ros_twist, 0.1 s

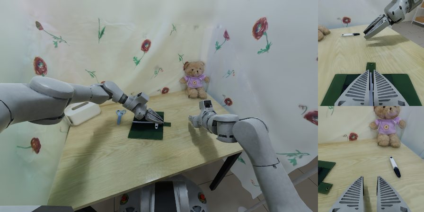R 429 -182 54, 78 5 -62, 7 -100 0, 39. L 424 10 29, -7 -79 -62, -100 9 0, 8. Base. Camera -112 24 578, 78 -1 -63, -1 -100 -1

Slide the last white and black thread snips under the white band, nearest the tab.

right_twist: {linear: {x: 0.027, y: -0.073, z: 0.000}, angular: {x: -0.06, y: -0.01, z: -0.02}}
right_gripper: {position: 0.040}
left_twist: {linear: {x: 0.000, y: 0.000, z: 0.000}, angular: {x: 0.00, y: 0.00, z: 0.00}}
left_gripper: {position: 0.000}
cmd_vel: {linear: {x: 0.000, y: 0.000}, angular: {z: 0.00}}
